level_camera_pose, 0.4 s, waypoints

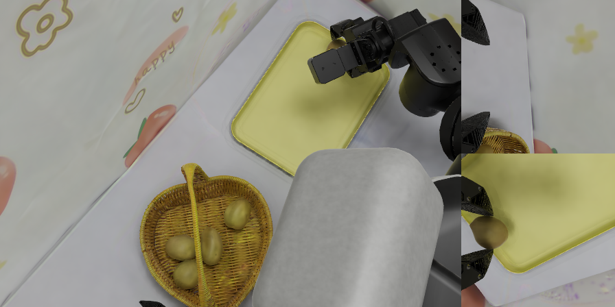R 217 1064 431, -16 94 29, -41 -33 85, 49. L -191 1011 -76, -59 56 57, 70 2 71, 92. Camera 1116, 0 98 21, 100 0 0
R554766358484594529459467585049 L452753231441556557570502571092

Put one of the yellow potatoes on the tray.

R555769360486594530462467586007
